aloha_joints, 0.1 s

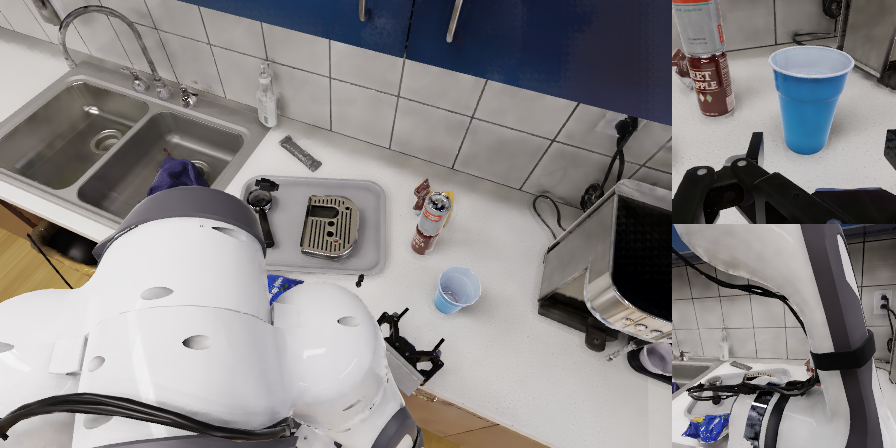R joints -57 26 -3 -149 140 106 2, 381 -377 228, 91 -35 -24, -36 -93 0, 87. Camera 86 -300 1003, 49 21 -84, 39 -92 0
[-1.000, 0.456, -0.055, -2.607, 2.443, 1.859, 0.030, 1.00]

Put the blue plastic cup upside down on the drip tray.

[-0.989, 0.490, -0.045, -2.566, 2.460, 1.872, 0.031, 1.00]
